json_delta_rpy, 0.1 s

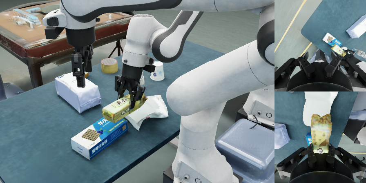R 319 262 134, 0 27 -96, -100 -6 -2, 49. L 249 480 354, 0 0 -100, 66 -75 0, 85. Camera -386 902 758, 61 -60 -52, -71 -71 0

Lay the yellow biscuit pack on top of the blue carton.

{"right": {"position": {"x": 1.7, "y": 7.4, "z": 0.0}, "rotation": {"roll": 0.0, "pitch": 0.1, "yaw": 0.4}, "grip": 0.10}}
